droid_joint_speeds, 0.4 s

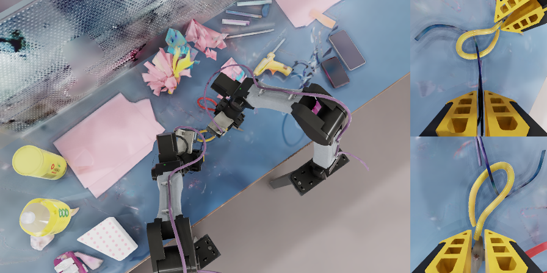R joints 20 112 66 -37 -25 -87, 315 -84 18, -4 44 -90, 95 29 10, 12. L joints -26 100 52 -23 31 7, 271 43 44, 2 -58 -81, -63 -64 44, 4. Camera 116 125 1167, 17 -12 -98, -57 -82 0

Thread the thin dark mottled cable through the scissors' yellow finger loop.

[0.00, 0.00, 0.00, 0.00, 0.00, 0.01, 1.00, -0.01, 0.00, 0.01, -0.02, -0.02, -0.02, 1.00]
